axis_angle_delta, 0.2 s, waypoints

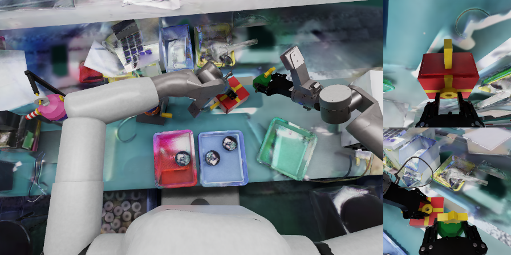R 494 -227 182, 60 47 -65, 61 -79 0, 50. L 500 -125 94, 29 -39 -87, 80 60 0, 36. Camera 138 3 855, 27 4 -96, 1 -100 -4

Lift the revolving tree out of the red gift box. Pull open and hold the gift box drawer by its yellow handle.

right gripper: 0.7
left position: 0.8 -0.9 1.0; rotation: -0.85 -0.52 0.03 1.5; gripper: 0.0
